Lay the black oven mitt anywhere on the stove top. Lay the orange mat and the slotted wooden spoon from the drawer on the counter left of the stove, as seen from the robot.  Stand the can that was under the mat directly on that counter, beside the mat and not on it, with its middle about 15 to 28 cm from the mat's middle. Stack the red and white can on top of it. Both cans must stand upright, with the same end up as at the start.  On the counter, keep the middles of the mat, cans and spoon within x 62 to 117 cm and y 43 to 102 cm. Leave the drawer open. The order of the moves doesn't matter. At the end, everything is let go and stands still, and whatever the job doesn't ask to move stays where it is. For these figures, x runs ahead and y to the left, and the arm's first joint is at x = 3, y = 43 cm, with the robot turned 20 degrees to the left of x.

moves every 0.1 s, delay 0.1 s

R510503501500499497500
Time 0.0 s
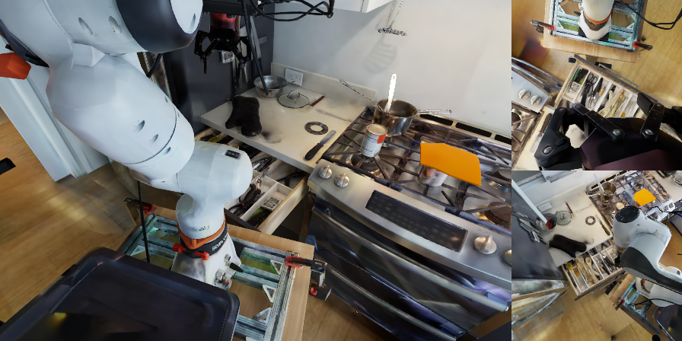C542 R479577431490596475401494516088e461513331

R521506501500499494500
R539512503501498490500
R553517504501497487500
R568522505501496483500
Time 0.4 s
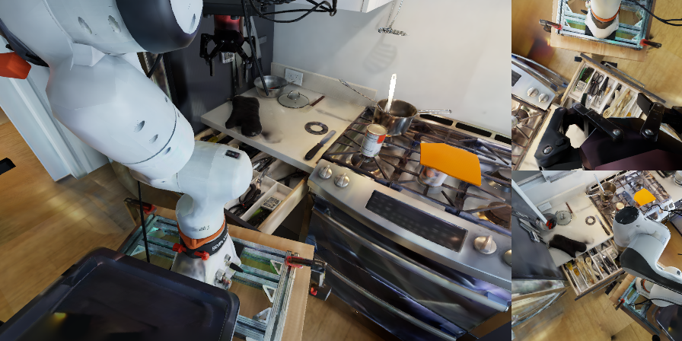C542 R487580431499597476401503515088e461513332

R578525506501496481500
R583527506501495479500
R585527506501495478500
R585527505500495478500
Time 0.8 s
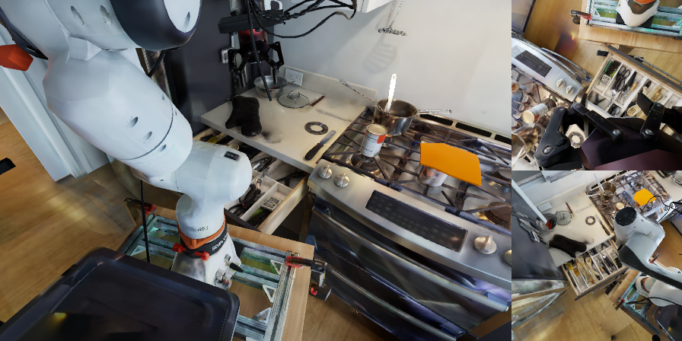C542 R508586433518596477403521512088e460512334

R585526505500495478500
R585526505500495478500
R585527506501495478500
R584527506501496478500
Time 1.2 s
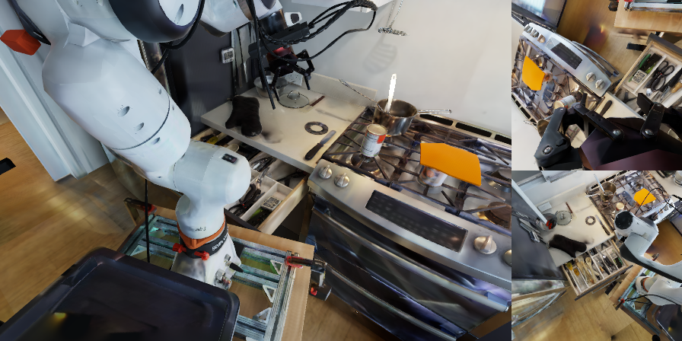C542 R538595434544587480412546506088e461511340

R583528507501496478500
R583528507502497478500
R584528508502497478500
R584529509502497479500
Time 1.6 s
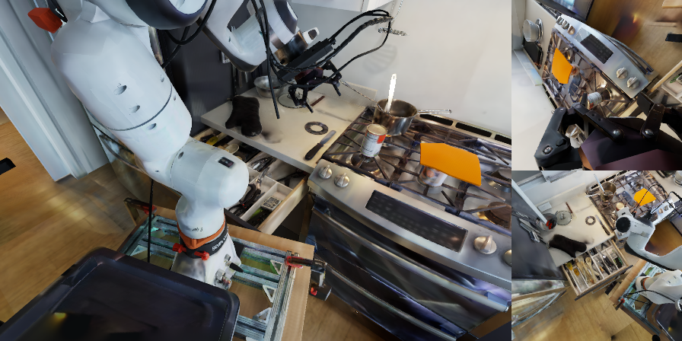C542 R563602435566574483426567502088e465509350

R585529510502497479500
R586528512502497479500
R589527515503496479500
R590528517503496478500
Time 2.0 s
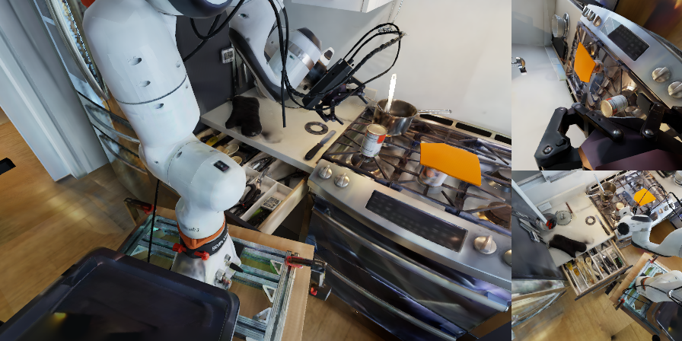C542 R584609435580559486441581500088e474510362

R592529518503496478500
R591530518503496479500
R592529518503496479500
R585526517503497480500
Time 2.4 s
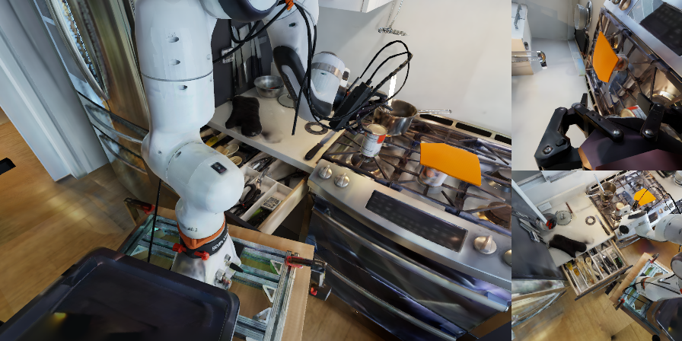C542 R609616437592539492461592498088e489515376

R577523516503497481500
R562518515503498485500
R550513513503498488500
R534506511502499492500
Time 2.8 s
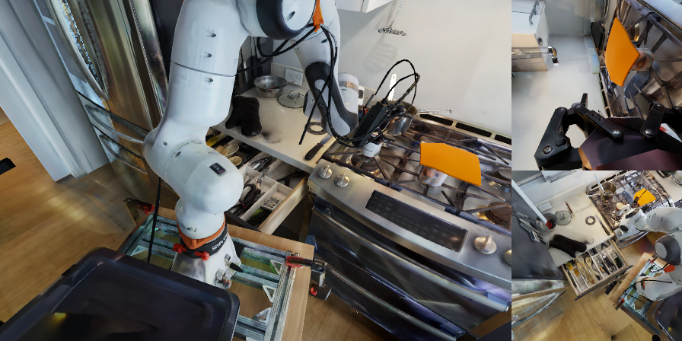C542 R630624440597522495478597499088e503525389

R522500508502499495500
R514497505502500496500
R509495503502500497500
R508495502502500497500
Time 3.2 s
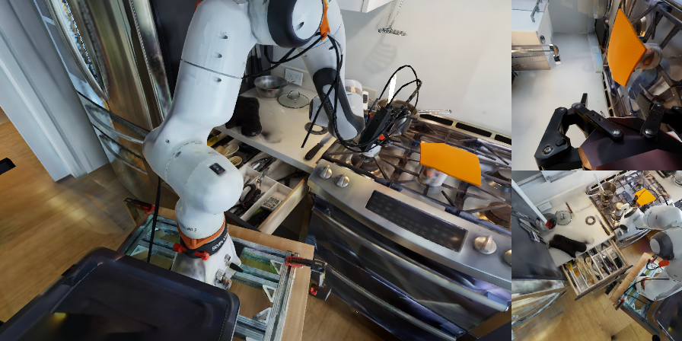C542 R634625441598520495480598499088e507528392

R507496502
R506498501
R504500500
R503501500
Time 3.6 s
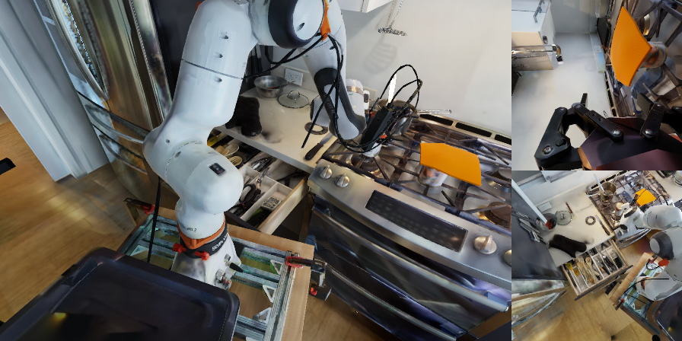C542 R635624441598518496482598500088e507529392

hold
hold
hold
hold
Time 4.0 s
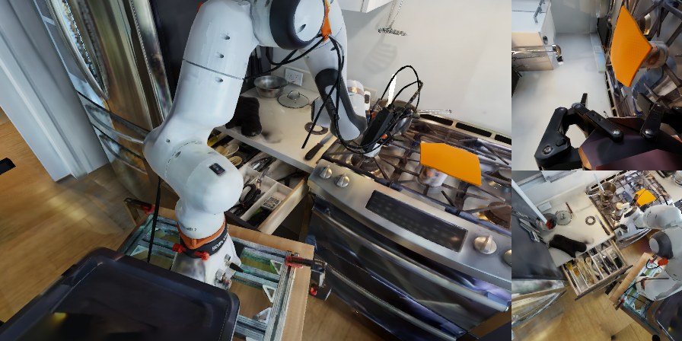C542 R636624441598517496483599501088e508529392

hold
R502507499499500498469
R506515498499500495469
R512529497499500491472
R517541497500500488482
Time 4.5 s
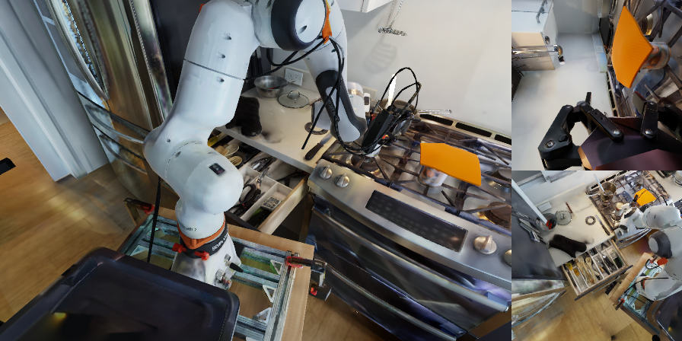C542 R637627440599513496487599500066e510533395

R529544498500500487491
R538541500500500488500
R544528501500500492500
R547515501500500495500
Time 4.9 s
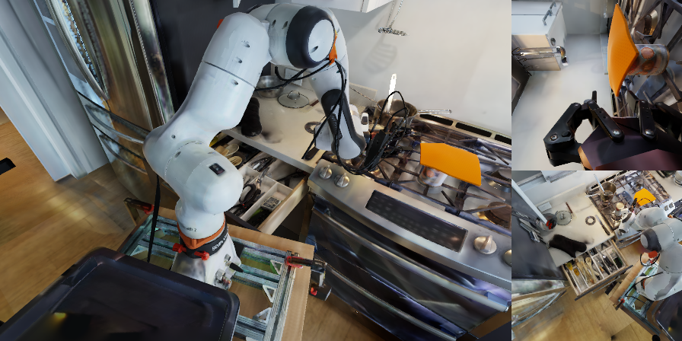C542 R643638439600502496498600500057e516542400

R543503501500500497500
R537498502
R524500503
R514502504
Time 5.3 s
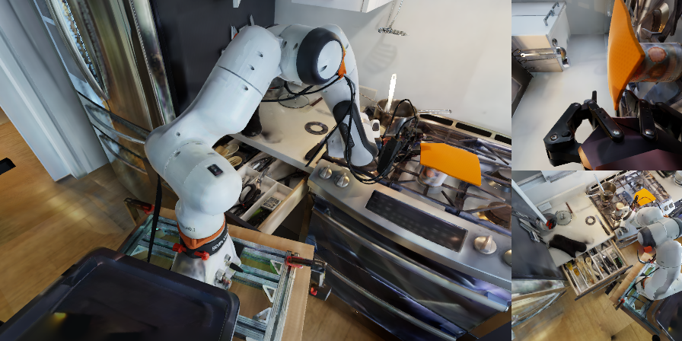C542 R655639438600497495503600501057e522551402

R507503504
R503503503
R502502502498499502460
R502502502498499502460
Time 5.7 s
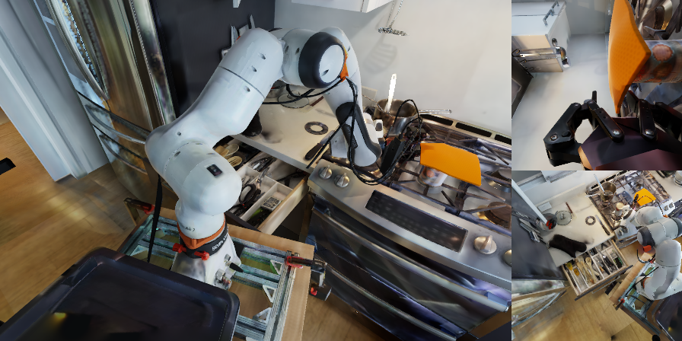C542 R657640439600497495503600501056e523552402

R502501501498500502460
R501500501498500501460
R500500501498500500465
R499500501499500500474
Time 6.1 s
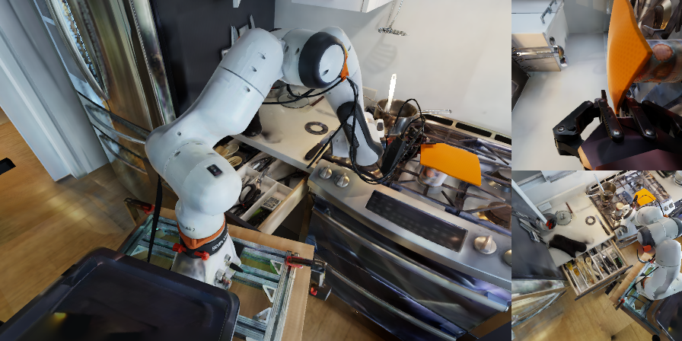C542 R657640439600499496501600500022e523552402

R499500500499500500483
R499500500500500500491
R499499500500500500491
R499499500500500500491
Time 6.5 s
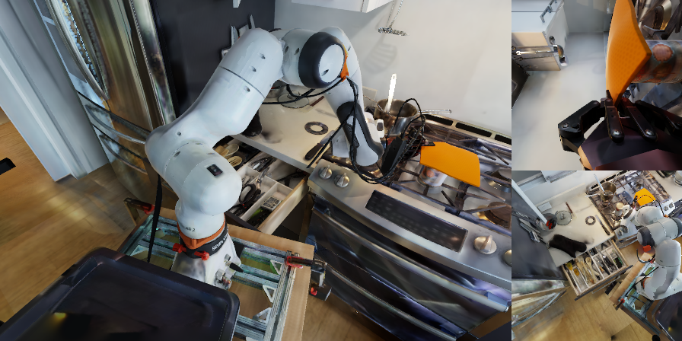C542 R657640439600499496501600499009e523552402

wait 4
R500490499
R500481499
R500468499
R499457500
R498456499
R495460497
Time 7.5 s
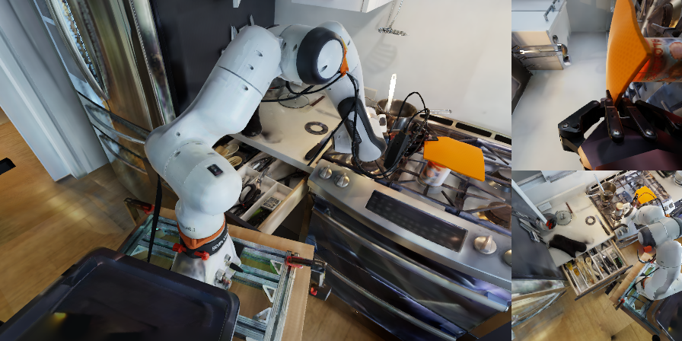C542 R659632441600498497502600500009e522549401

R493474494
R492487493
R491495493
R492498494
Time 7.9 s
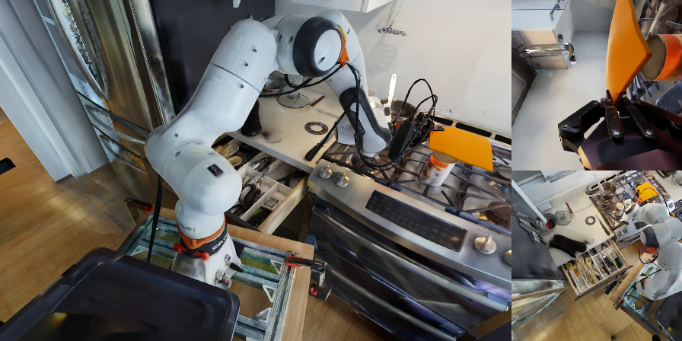C542 R659626441600498497502600500009e520545399

R493497494
R493496494
R494496495
R495496496
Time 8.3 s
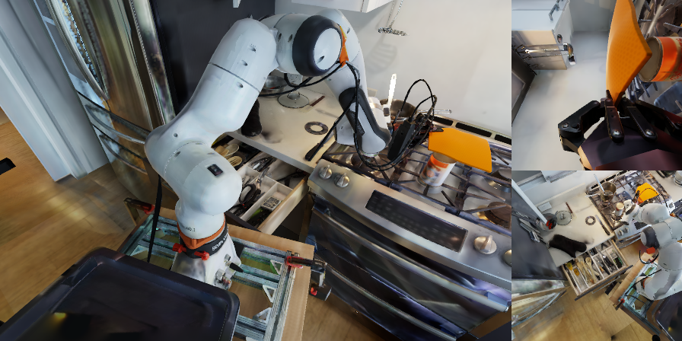C542 R658626440600498497502600499009e520544399

R497497498
R498499499
hold
hold
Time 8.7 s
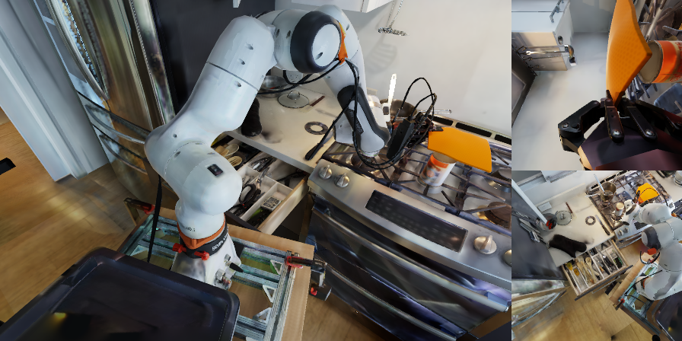C542 R657625439600499496501600499009e519543398

hold
R502500501
R502500501
R502500501
R502500501
R502500501
R502500501
R492500505500499500491
R481499509500498500491
R463499515500495500491
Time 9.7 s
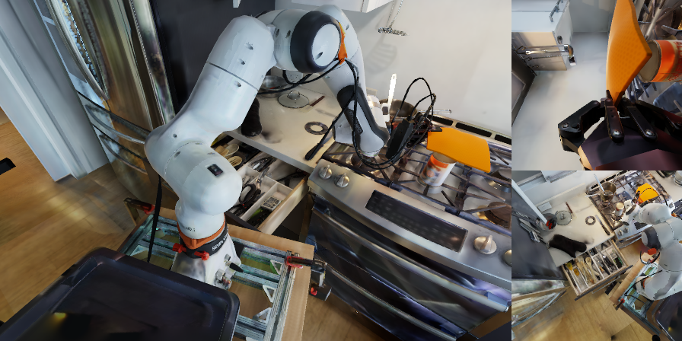C542 R656626440600499497501600499009e518542399

R447497519500493500491
R430494523500490500491
R418491525500488500491
R411490525501487500491
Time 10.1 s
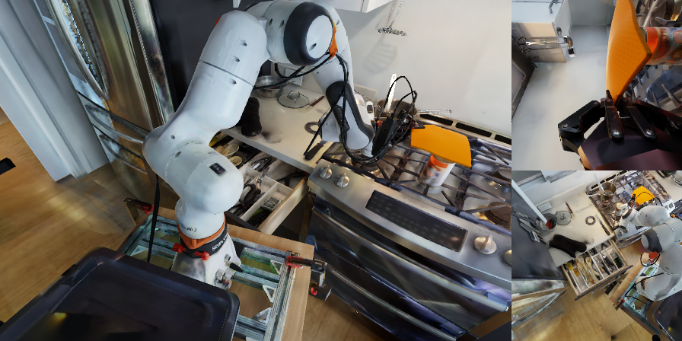C542 R640626449600500504500600498009e512537399

R408489524501486501491
R408491524502485501491
R409492524502485501491
R411495524502485501491
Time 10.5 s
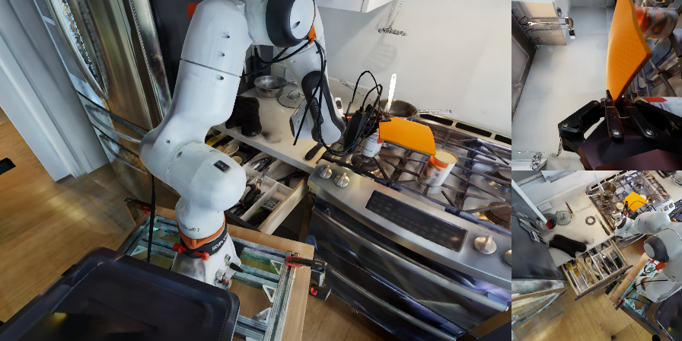C542 R614626459599502516498600496009e501529397

R412497525502484500491
R413501527502483500491
R415504528502483501491
R416507530502482501491
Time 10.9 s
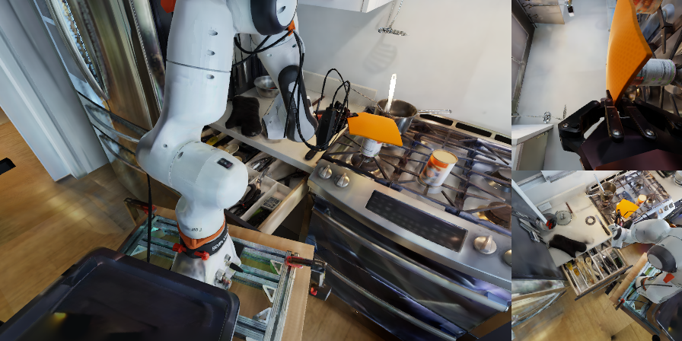C542 R591627468596504529498600495009e493524396

R418509531502482501491
R420512532503481501491
R421515533503481502491
R423519534503480502491
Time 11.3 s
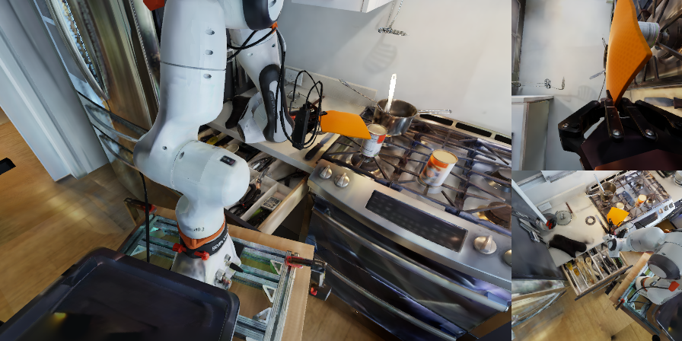C542 R566632479589506545497600493009e487522396

R424523535502480502491
R426528537502479503491
R427532538502479503491
R430540538502481503491
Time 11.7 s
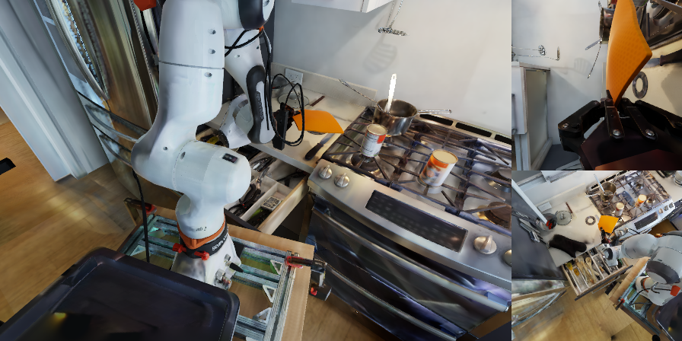C542 R540638491577508564496600492009e482524401

R433547537503482503491
R442559535503485503491
R452569533503488503491
R467572526502492503491
